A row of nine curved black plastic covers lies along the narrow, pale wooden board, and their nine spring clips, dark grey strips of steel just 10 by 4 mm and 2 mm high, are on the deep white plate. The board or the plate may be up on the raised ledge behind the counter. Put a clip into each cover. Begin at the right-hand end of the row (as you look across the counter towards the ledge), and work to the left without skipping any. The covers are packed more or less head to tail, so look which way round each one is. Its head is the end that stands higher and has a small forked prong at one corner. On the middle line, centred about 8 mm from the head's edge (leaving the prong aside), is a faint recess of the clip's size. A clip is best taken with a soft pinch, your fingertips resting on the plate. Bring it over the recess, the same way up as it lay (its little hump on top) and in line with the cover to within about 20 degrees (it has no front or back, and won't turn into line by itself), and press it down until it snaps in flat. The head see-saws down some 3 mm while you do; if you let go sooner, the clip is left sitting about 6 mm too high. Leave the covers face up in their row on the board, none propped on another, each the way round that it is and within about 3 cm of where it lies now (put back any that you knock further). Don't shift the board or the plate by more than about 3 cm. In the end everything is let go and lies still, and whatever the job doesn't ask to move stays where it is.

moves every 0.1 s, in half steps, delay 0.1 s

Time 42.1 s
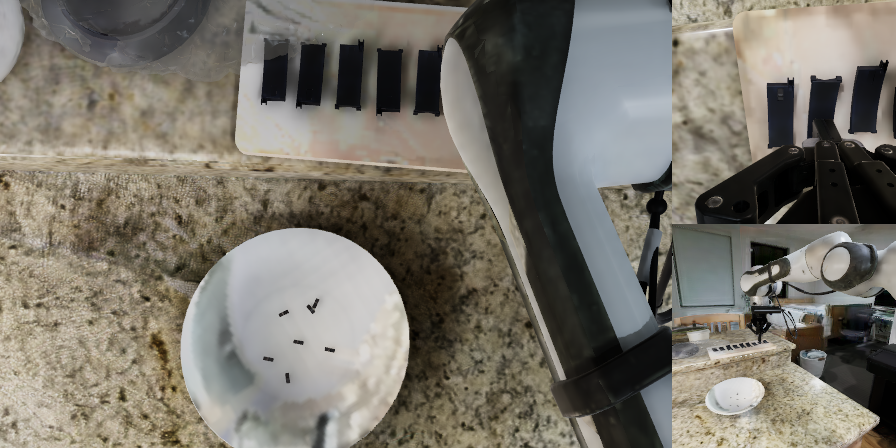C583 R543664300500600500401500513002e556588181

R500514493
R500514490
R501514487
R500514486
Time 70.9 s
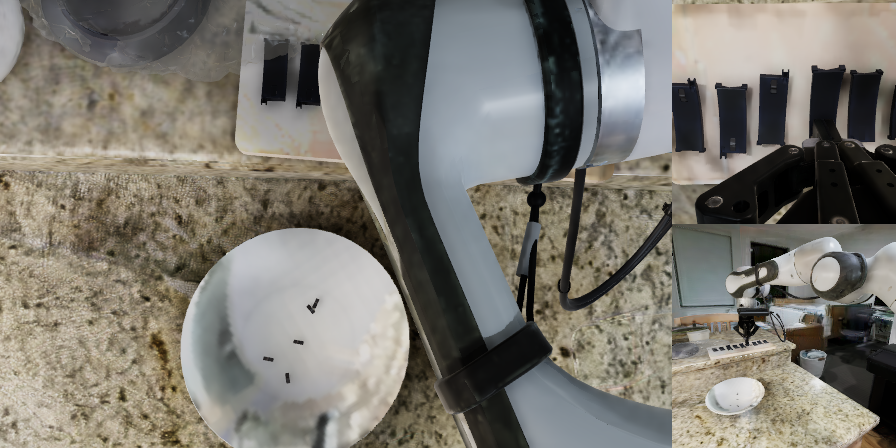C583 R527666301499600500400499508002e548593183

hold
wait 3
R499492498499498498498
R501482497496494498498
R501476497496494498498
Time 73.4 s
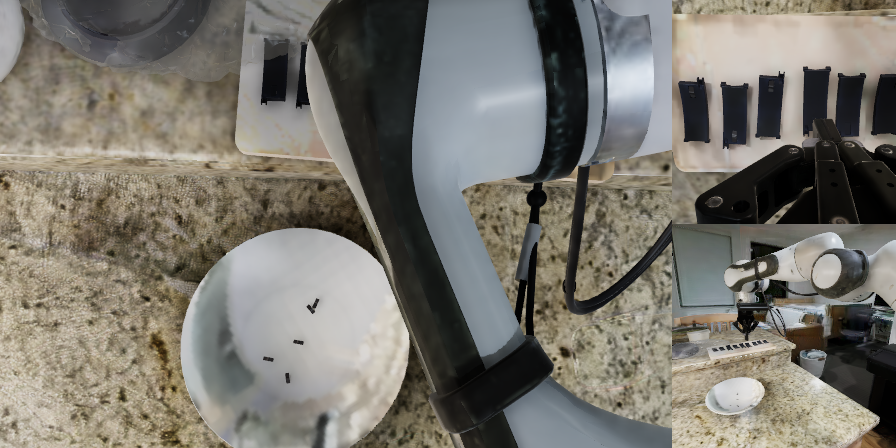C583 R526661300500600499400500506002e548592182

R504508502
R502502503
R501500504
R498498504
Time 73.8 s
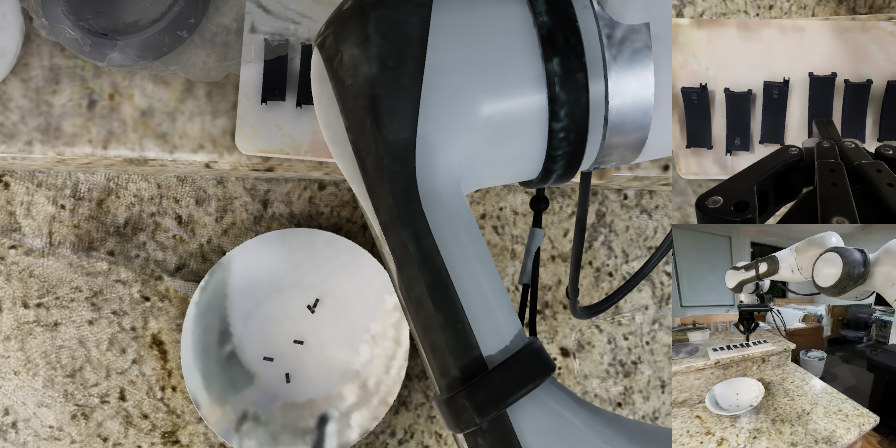C583 R526662299500600499400500505002e548591182

R498498504
R498498504
R498498504
R498498504
R498498504
R498498504
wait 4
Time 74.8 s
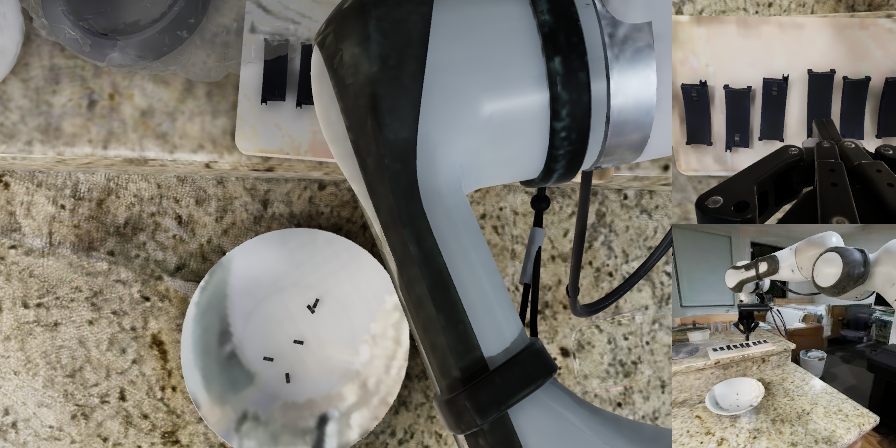C583 R526661299500600499400500505002e548591182

hold
R500504500
R501508497
R500512493
R501512494
R501510494
R501508494
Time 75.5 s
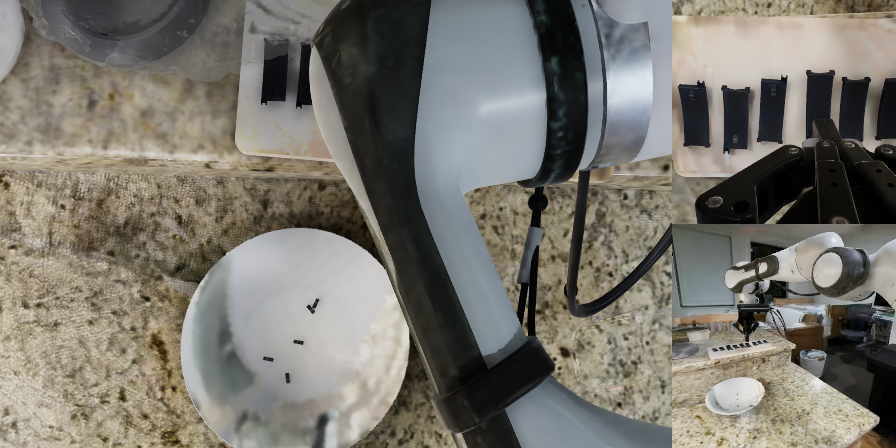C583 R526662299500600499400500505002e548591182

R501506494
R501506494
R501506494
R502504496
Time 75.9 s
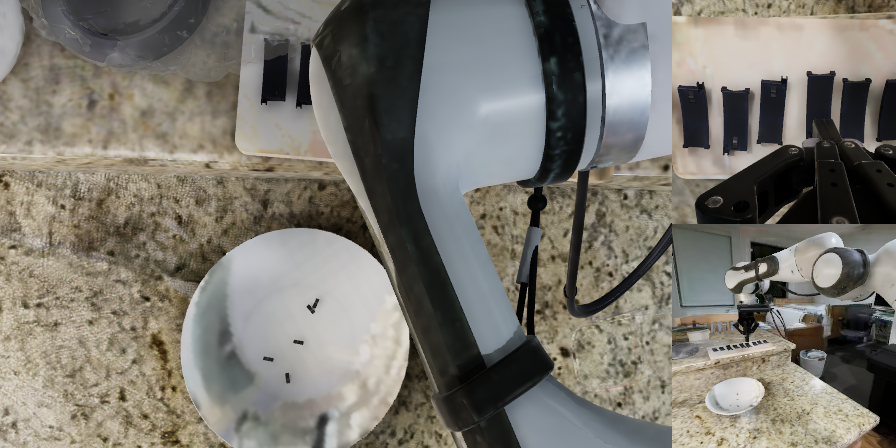C583 R526662299500600499400500505002e548591182

R501502497
R502498496
R502494496
R502494496
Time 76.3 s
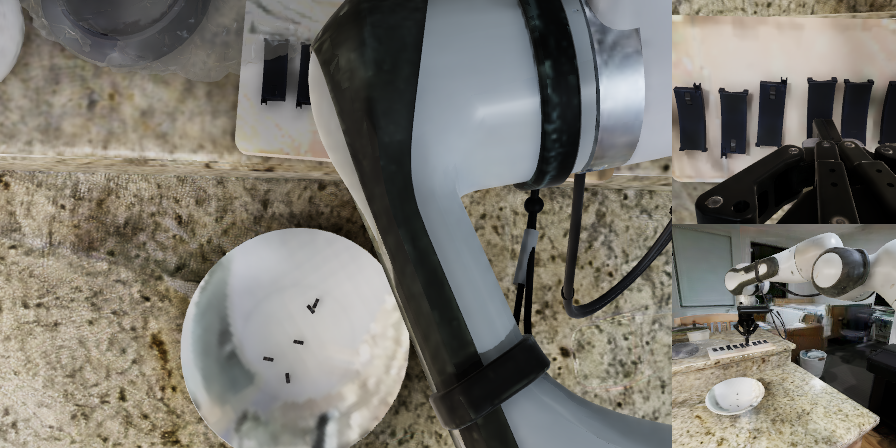C583 R526664299500600499400500505002e548591182

R502494496
R501496497
hold
hold
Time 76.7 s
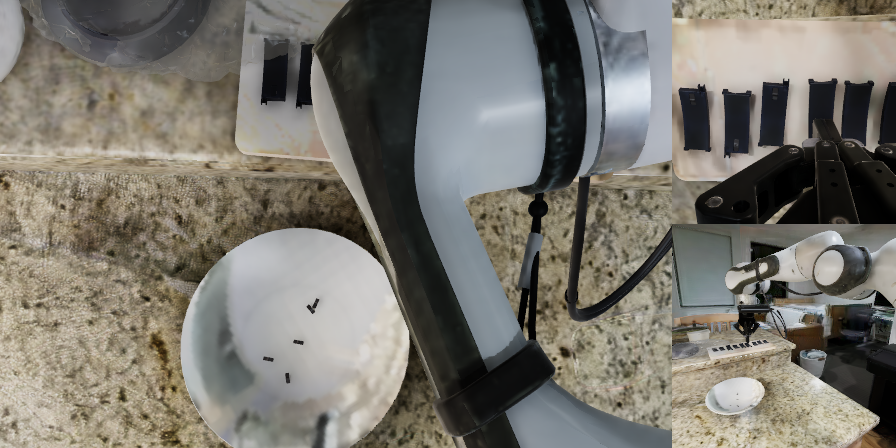C583 R526663299500600499400500505002e548590181

hold
R498506501
R498512501
R498514501
R500514500
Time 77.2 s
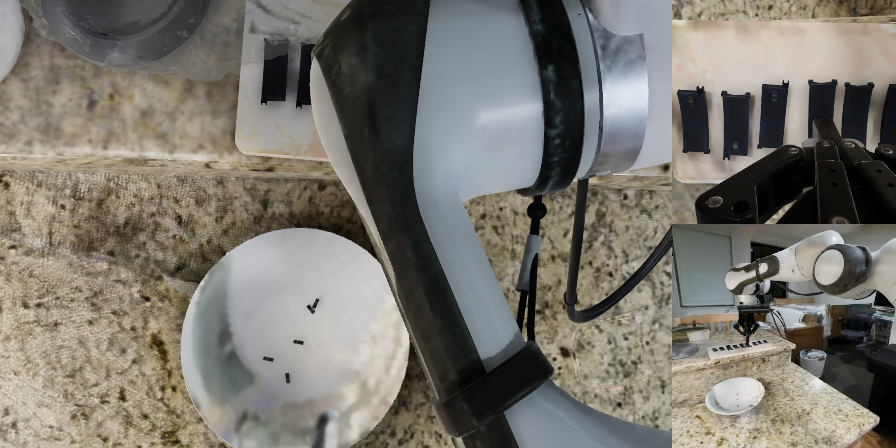C583 R526663299500600499400500505002e548590181

R501512502
R501512502
R500512500
R500512500
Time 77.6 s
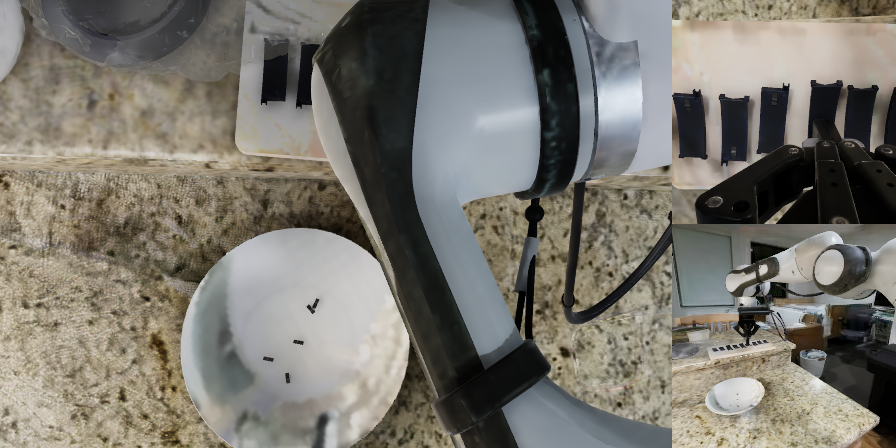C583 R526665299500600499400500505002e548590181

R499512498
R501512497
R499516496
R501518494
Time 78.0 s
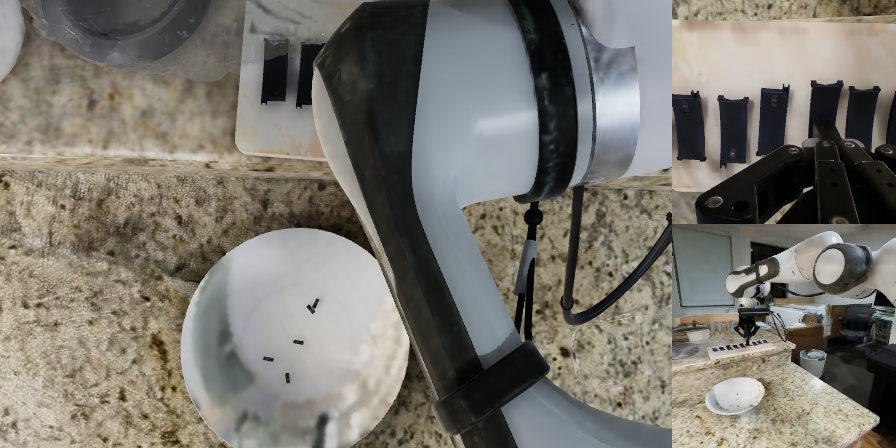C583 R526666299500600499400500505002e548589181

R500522493
R502524492
R500500500500500500498
hold
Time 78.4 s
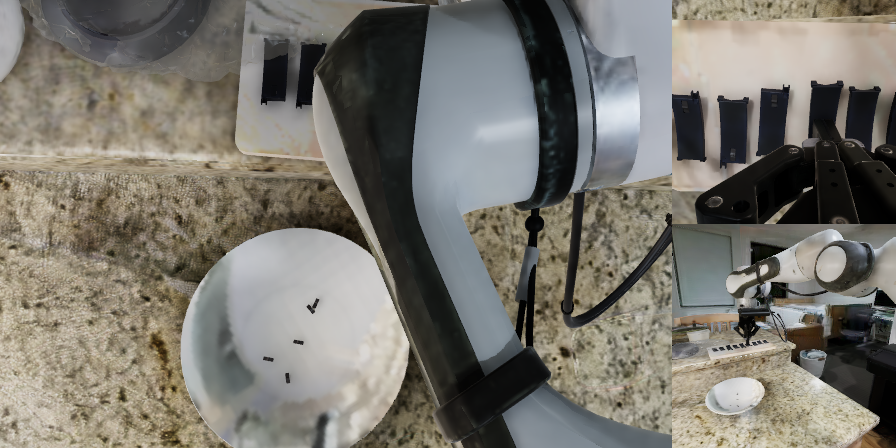C583 R526666299500600500400500505002e549588180

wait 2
R500498500
R500494500
R500494500500500500514
R500492500500500500506
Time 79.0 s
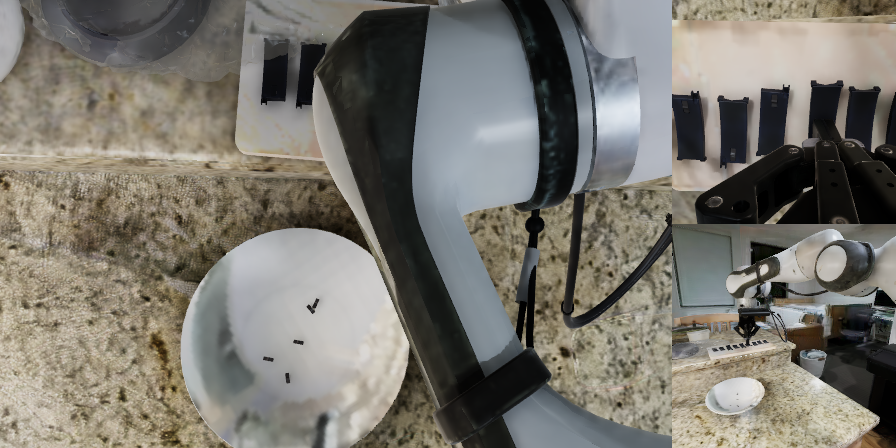C583 R526666299500600501400500505002e549588180

R497476495500498500513
R493462490
R476448458500482500507
R459438426497466499500
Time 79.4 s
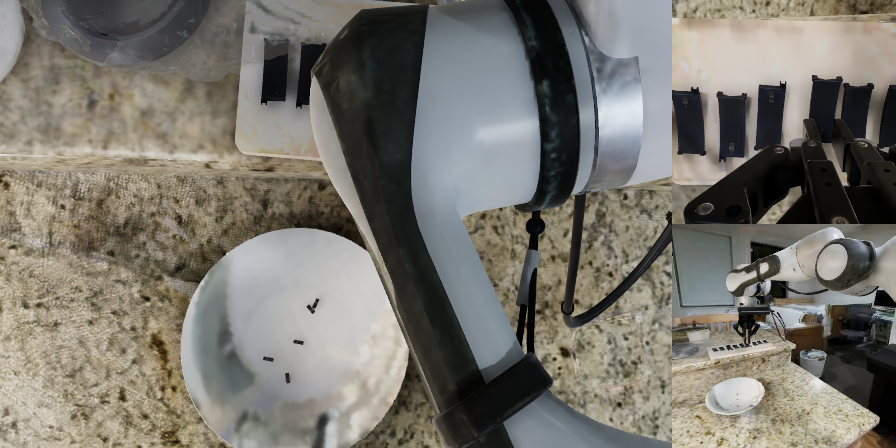C583 R525663299499600502400499504016e548586179

R438452383496442498500
R426466352498424497500
R420496332499406496500
R421522319499396496500
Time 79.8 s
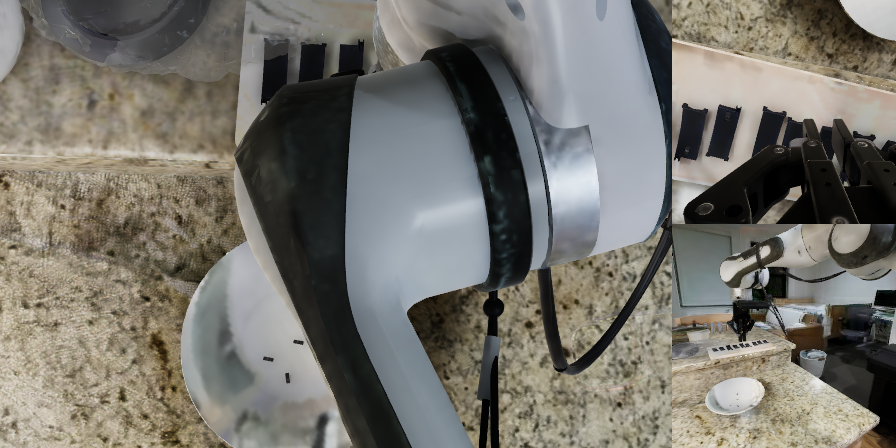C583 R514656286498600500403499477016e548575170

R429552321501390497500
R436574331501386497500
R453594356502388499500
R462606380503392501500
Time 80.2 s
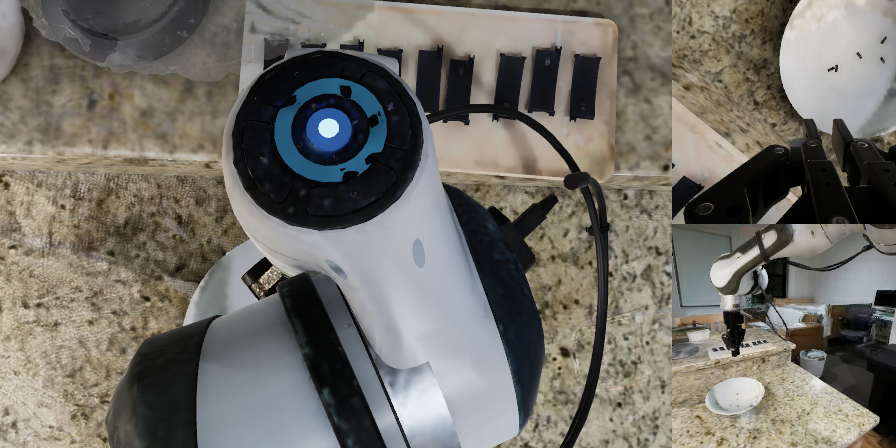C583 R498664260500600498430498429016e546563157

R479610415503404501500
R488610443504416502500
R496594473504438502500
R498580494504458502500
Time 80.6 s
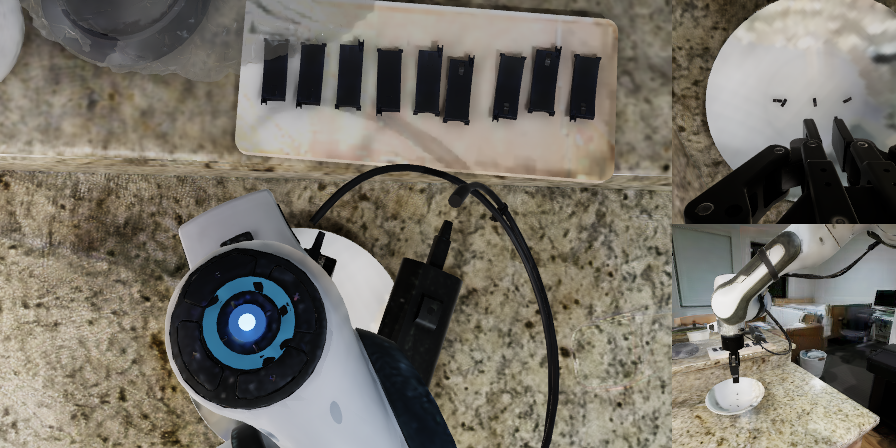C583 R493681244501600498471498404016e546561154

R500558510502476503500
R498540518502486503500
R497528524503492505500
R498522526503496505500
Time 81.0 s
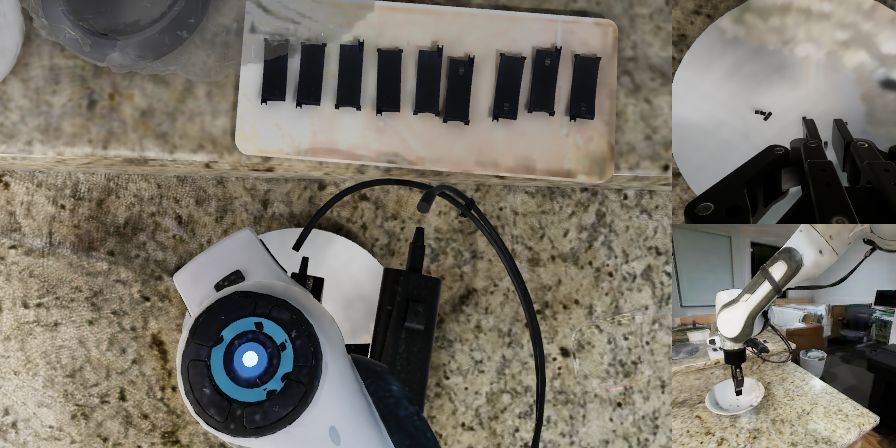C583 R493690241502600498483499401016e546562156

R498520526
R500520524
R500520524
R500518524
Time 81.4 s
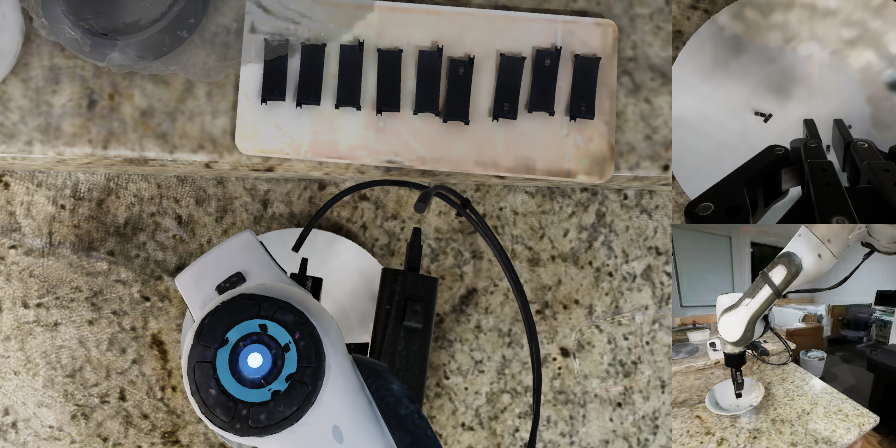C583 R493692242501600499484499401016e546563157

R500518524
R501516526
R501516526
R502514525
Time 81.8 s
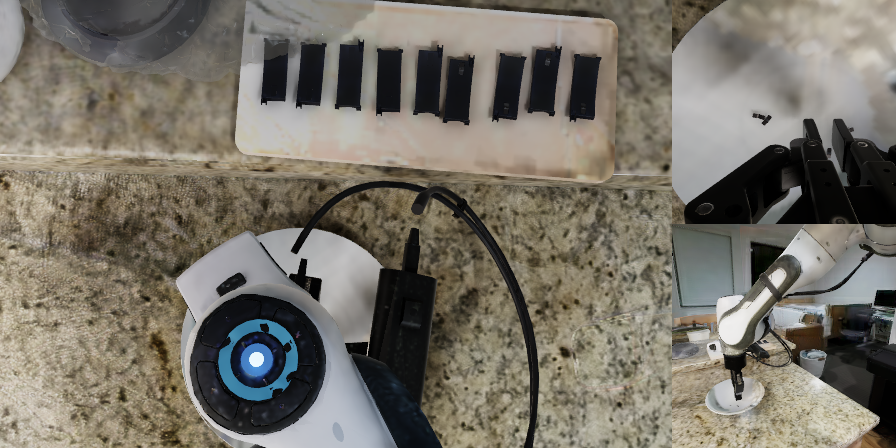C583 R493694241501600498485499401016e545564158

R502512525
R502508525
R502506525
R504506527
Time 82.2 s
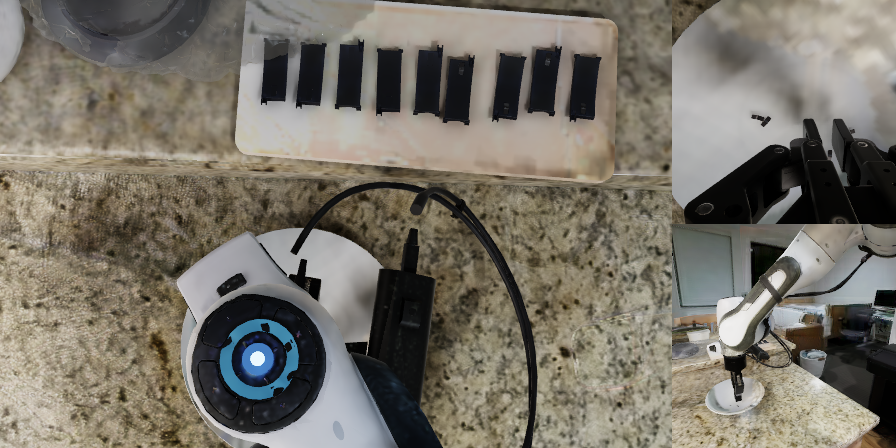C583 R493695242501600499485499401016e545564159

R501506523
R500504517
R495502513
R494500509
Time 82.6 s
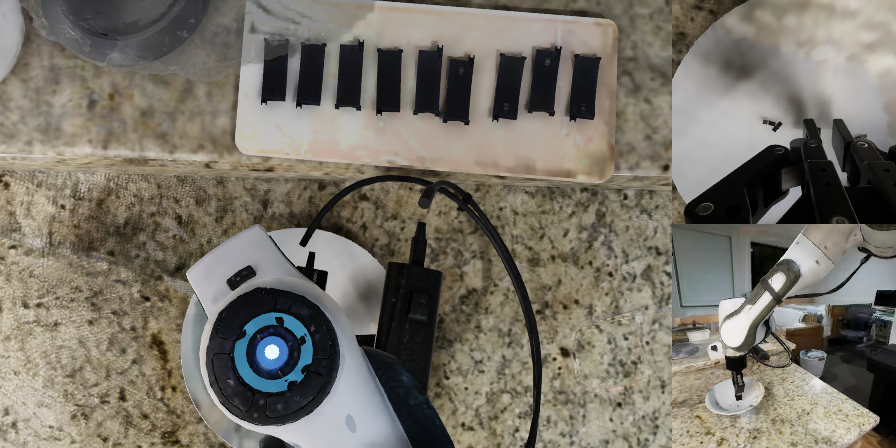C583 R494696243500600500484500401016e546565160

R494498506
hold
hold
R499498496
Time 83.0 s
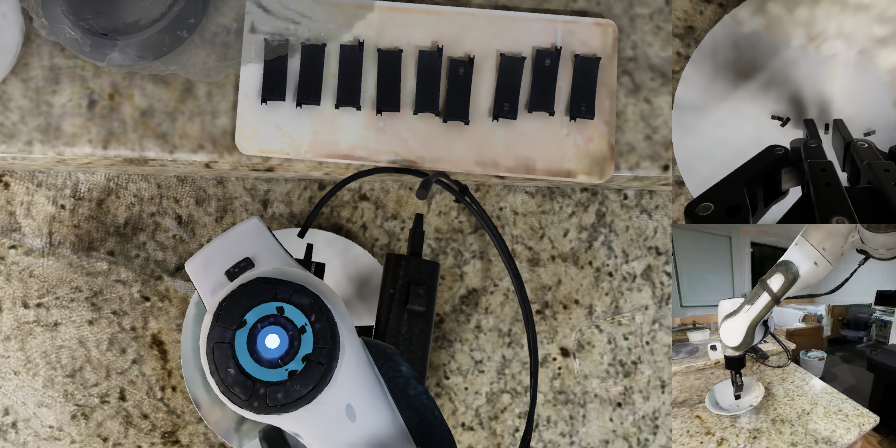C583 R493696245499600500485500401016e546565161

R499500496
R499500496
R502500496
R502500496
R503500498
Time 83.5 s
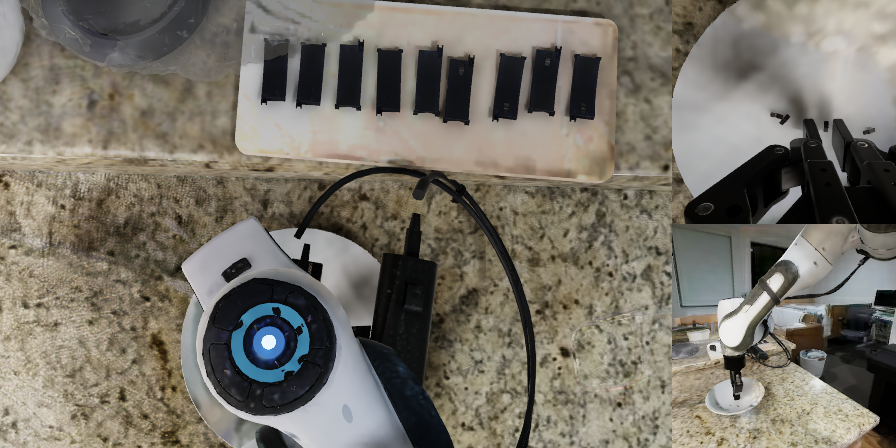C583 R493696245499600500485500401016e545565161

R503500498
R503500498
R502498496
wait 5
R500504500
R499510498500498500500
R499514498
R499518498
R499522498
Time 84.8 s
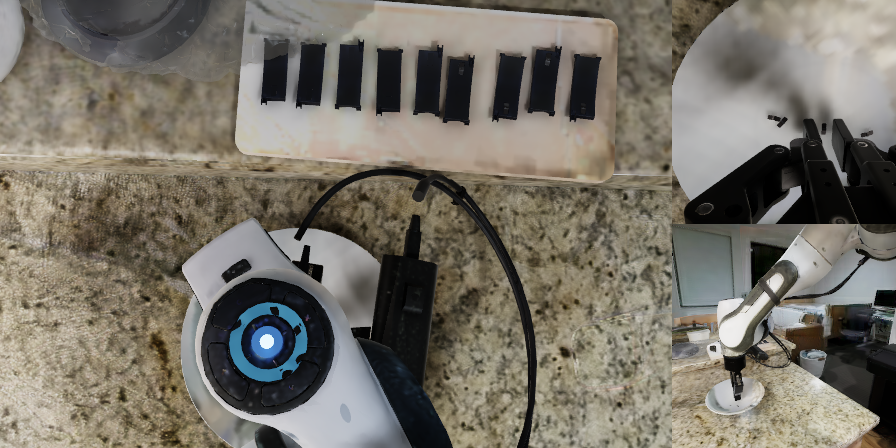C583 R493696244500600499485499401016e545566161

R500522500
R500522500
R498518501
R498518501
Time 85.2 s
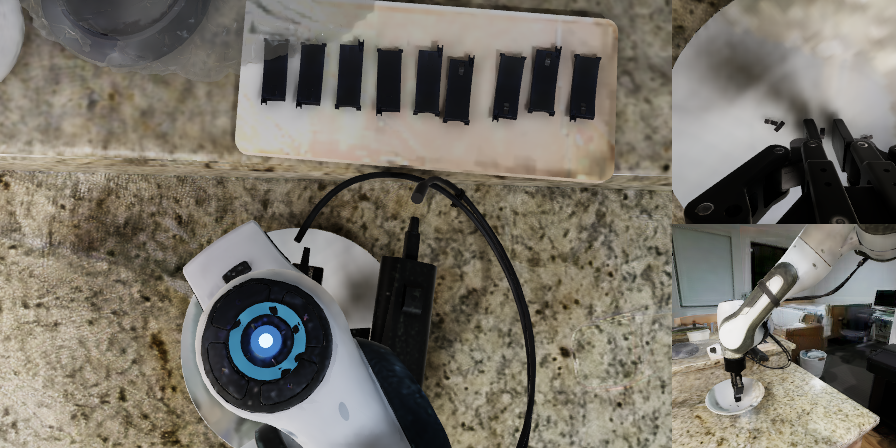C583 R493698244501600499486499401016e545566161

R498518501
R498518501
R500500500500500500500
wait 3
R500500500500500500485
R500502500500500500485
R500502500500500500487
hold
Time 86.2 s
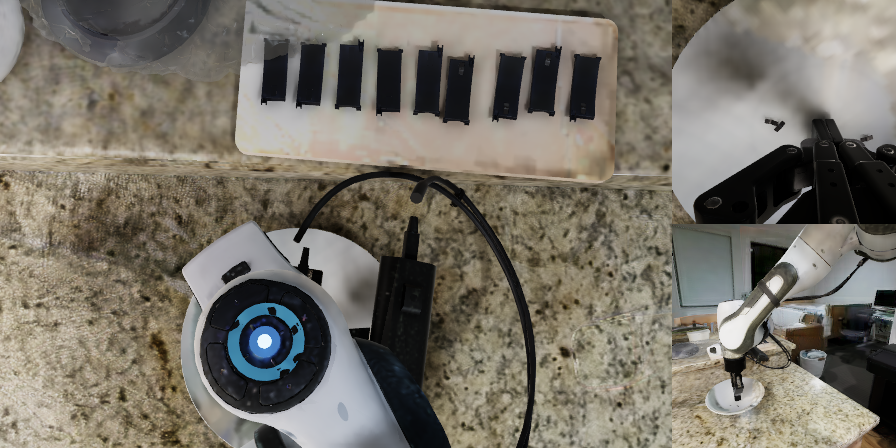C583 R493698244501600499486499401003e545566161

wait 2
R501484502
R501466502500502500498
R505426511500518500498
R511388519500534500498
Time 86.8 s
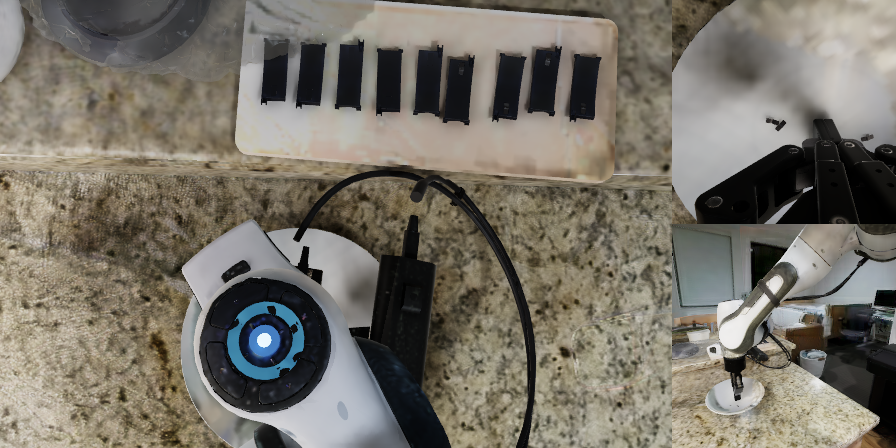C583 R493697244501600499485499401002e545566161

R522352543501560502498
R533334562501578502498
R546340592501594504498
R552354612501604504498
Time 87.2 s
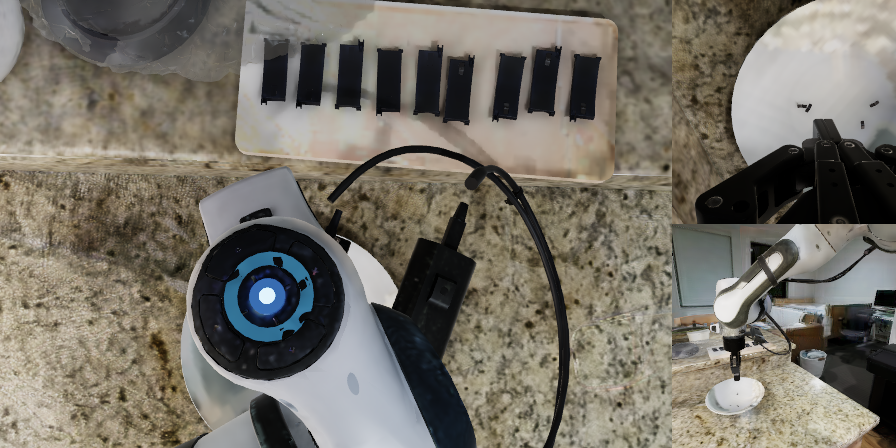C583 R497678252502600501458502409002e546562157

R556382633500612507498
R555406646498616508498
R548436653498612508498
R542460658497608509498
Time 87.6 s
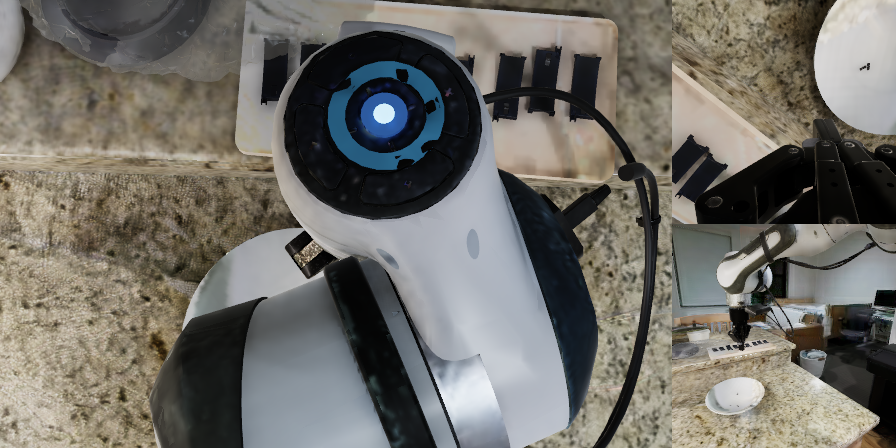C583 R509658271503600503416504445002e547564159

R532482650497596509498
R524494643497586509498
R515506622498564508498
R509512605498544508498
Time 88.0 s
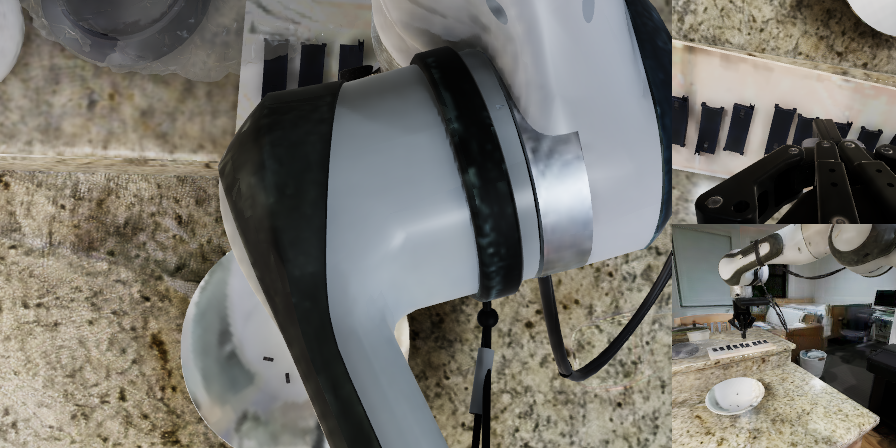C583 R518654288503600502401504486002e546575171

R497514577500526507498
R490514553501514509498
R485514532501508509498
R485512517500504507498
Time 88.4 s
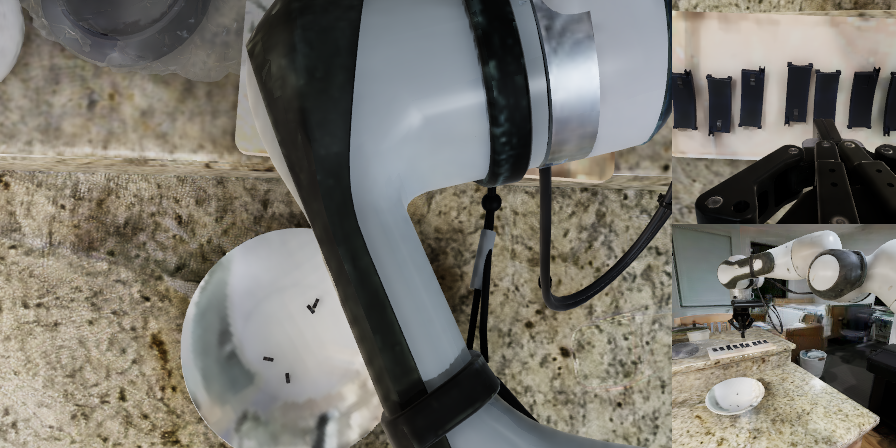C583 R521657301503600501400503504002e544593182

R487508506500504507498
R489508502499502506498
R489508502499502506498e501508504
R492510503500502507498
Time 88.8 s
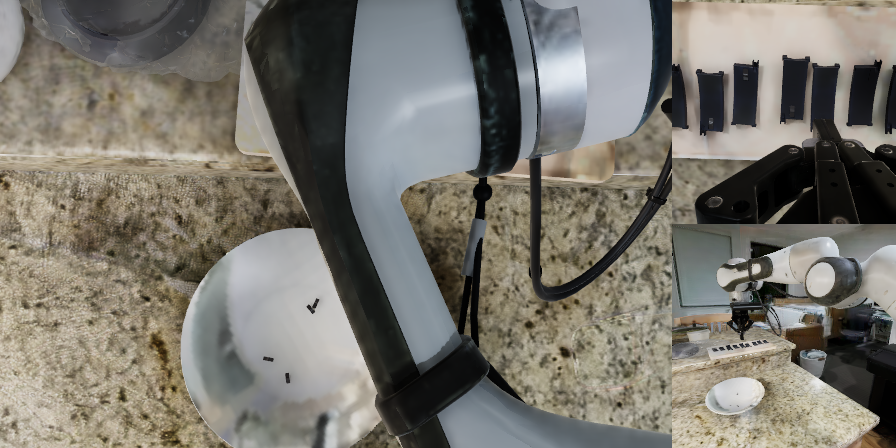C583 R520659302503600501400503504002e544596183

R492510503500504507498
R492510503500504507498
R493508504500502507498
R493508504500502507498
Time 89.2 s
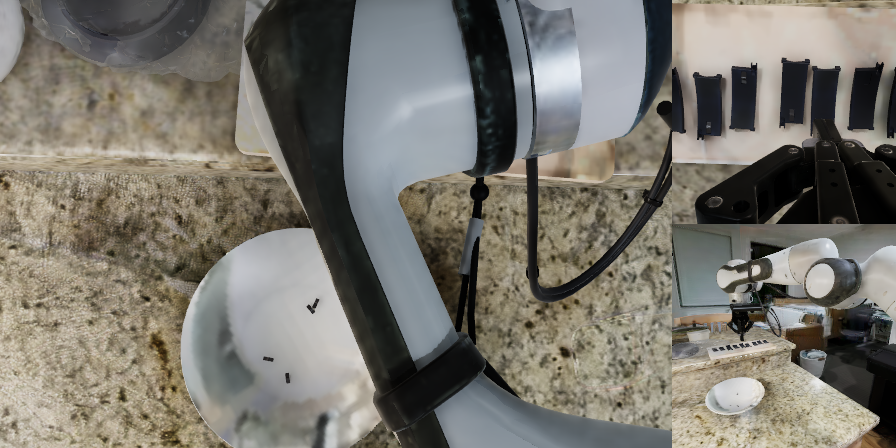C583 R520661301503600501400503504002e544596184

R492506506502502506498
R492504506502502506498
R492502506502502506498
R492500506502502506498
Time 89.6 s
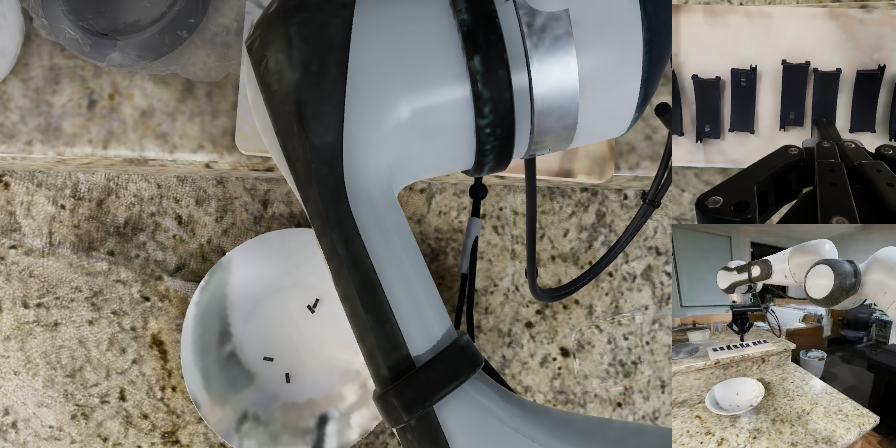C583 R520661301503600500400503504002e544597184

R492500506502502506498
R492500506502502506498
R492500506502502506498
R493500504502502506498
R497502502
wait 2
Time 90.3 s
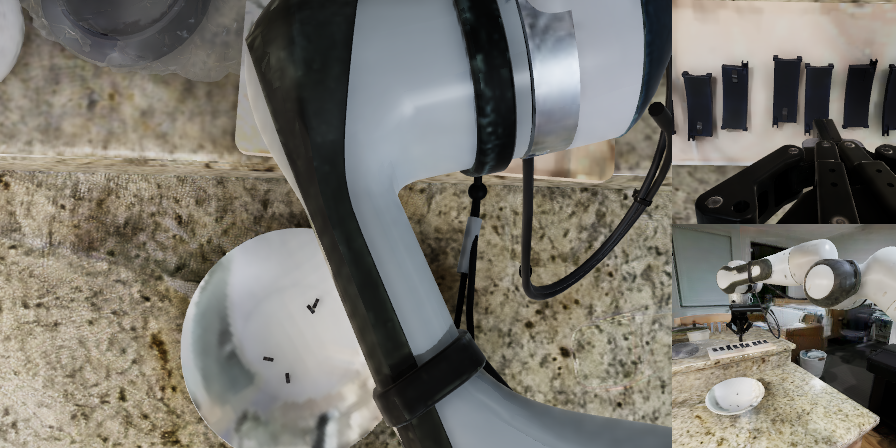C583 R519661302501600502400501505002e544597184

hold
hold
hold
R498496497
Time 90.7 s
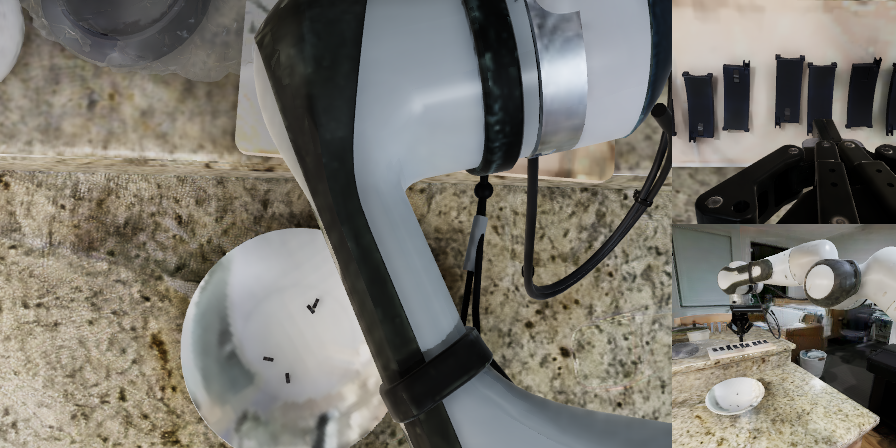C583 R519662302500600501400500506002e544597184

R498496497
R499496498
R501496497
R502496499
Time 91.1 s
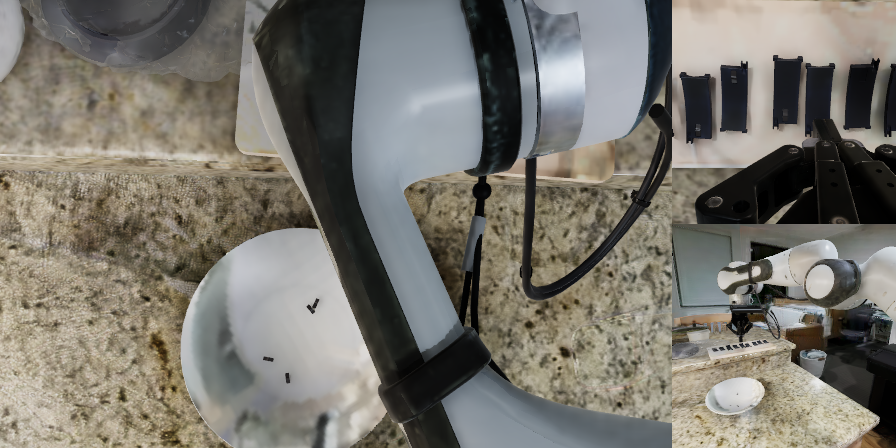C583 R519662302500600501400500505002e544597184

R503496498
R503496498
R501498497
hold
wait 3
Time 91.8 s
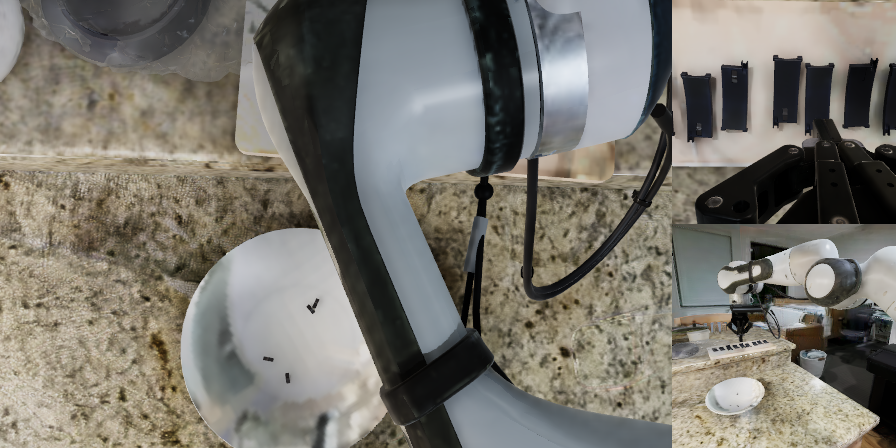C583 R519662302500600501400500505002e544596184

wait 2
R502502496
R503506493
R503506493
R503504498
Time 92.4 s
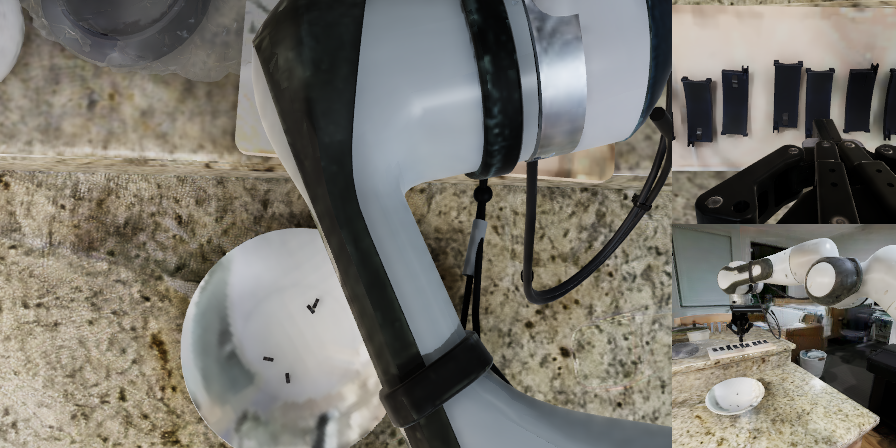C583 R519662301500600501400500505002e544596183

hold
hold
R501500504
R501502504
